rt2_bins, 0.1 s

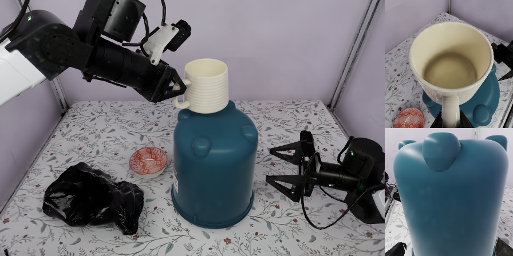R 254 -181 176, 30 95 -4, 95 -30 -2, 94. L 279 43 381, 49 -63 -60, -78 -63 1, 16. Camera -172 4 651, 77 2 -64, 1 -100 -1

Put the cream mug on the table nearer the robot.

0 128 128 128 128 128 128 0 135 136 129 126 128 130 253
